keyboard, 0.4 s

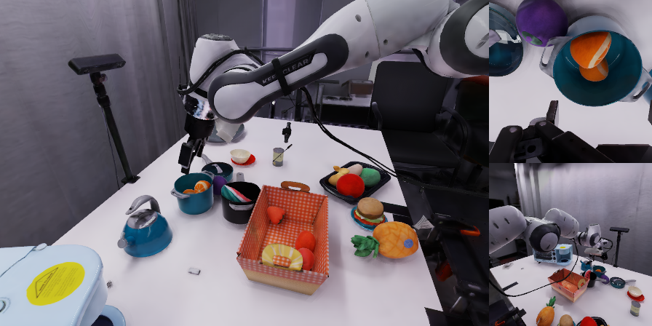R -150 379 629, -27 96 10, -24 3 -97, 88. Camera 525, 0 51 86, 100 0 0

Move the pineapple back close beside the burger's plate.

> r1
